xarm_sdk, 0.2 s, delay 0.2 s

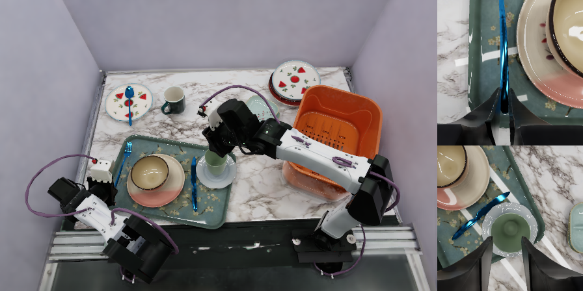R 257 46 219, 44 61 -65, 81 -59 0, 35. L 170 394 62, 74 -13 -66, -17 -99 0, 8. Camera -167 35 948, 49 0 -87, -1 -100 -1
right.set_servo_cartesian([256.9, 45.7, 219.3, 179.8, -49.1, 54.2])
right.set_gripper_position(336)
left.set_servo_cartesian([169.6, 394.2, 61.6, 179.6, -49.0, -9.3])
left.set_gripper_position(80)

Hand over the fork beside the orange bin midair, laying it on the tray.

right.set_servo_cartesian([257.3, 46.1, 216.6, 179.9, -48.6, 54.1])
right.set_gripper_position(332)
left.set_servo_cartesian([166.1, 395.0, 37.7, 179.5, -48.9, -10.3])
left.set_gripper_position(0)
